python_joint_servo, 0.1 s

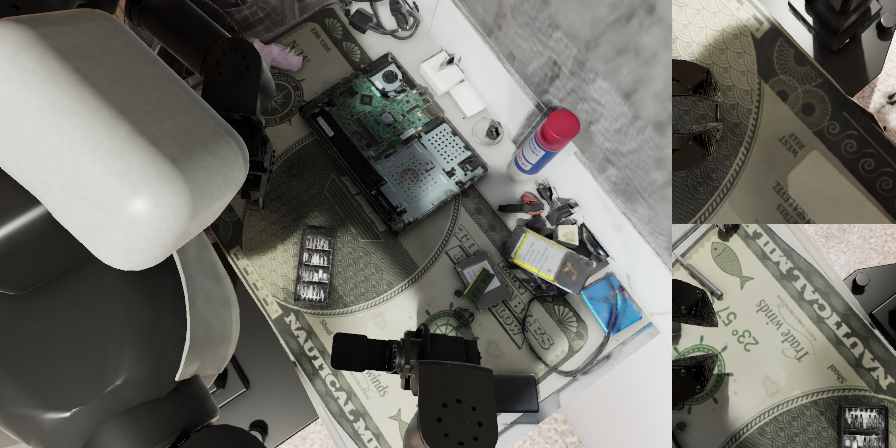R joints -58 -80 91 -139 28 12 71, 256 -260 105, 1 0 -100, 62 78 0, 27. L joints -46 52 -81 -123 -54 -57 -76, 201 146 47, 1 2 -100, 67 75 2, 19. Camera 148 -201 964, 15 23 -96, 84 -54 0
right.servo_j([-1.018, -1.403, 1.580, -2.421, 0.497, 0.204, 1.242])
right.gripper.move(0.027)
left.servo_j([-0.808, 0.900, -1.407, -2.152, -0.940, -0.994, -1.330])
left.gripper.move(0.019)

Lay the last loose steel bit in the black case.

right.gripper.move(0.026)
left.servo_j([-0.837, 0.684, -1.442, -2.038, -0.854, -0.914, -1.450])
left.gripper.move(0.014)
